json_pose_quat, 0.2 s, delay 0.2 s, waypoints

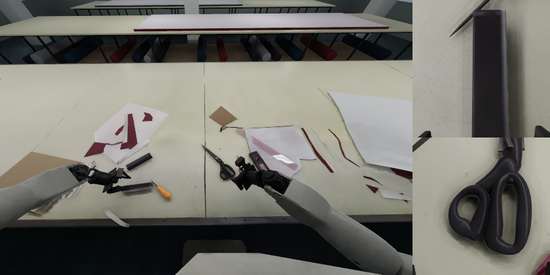R 439 -98 116, 47 45 -76, 70 -72 0, 75. L 407 479 77, 9 -58 -81, -99 -15 -1, 60. Base. Head 0 51. Camera 158 60 772, 63 0 -78, 0 -100 0
{"right": {"position": [0.439, -0.098, 0.116], "rotation": [0.129, -0.869, -0.352, -0.322], "gripper": 0.075}, "left": {"position": [0.407, 0.479, 0.077], "rotation": [0.198, 0.722, -0.620, 0.234], "gripper": 0.060}, "base": [0.000, 0.000, 0.000], "head": [0.000, 0.892]}

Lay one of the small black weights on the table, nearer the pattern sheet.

{"right": {"position": [0.438, -0.098, 0.115], "rotation": [0.131, -0.869, -0.354, -0.319]}, "left": {"position": [0.408, 0.451, 0.029], "rotation": [0.203, 0.717, -0.626, 0.230], "gripper": 0.059}}
